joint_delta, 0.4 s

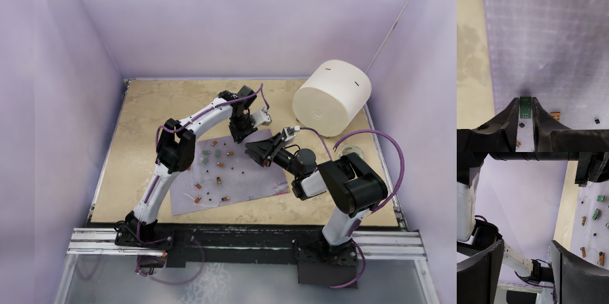R joints 25 102 23 84 -32 86, 295 -37 167, 54 84 6, 12 0 -99, 53. L joints -35 142 126 -60 12 33, 414 2 30, 8 -30 -95, -94 -34 4, 13. Camera -139 -23 915, 48 7 -87, 8 -100 -3

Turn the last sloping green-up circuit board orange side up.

R484497515487454499501 L535395383579611417487
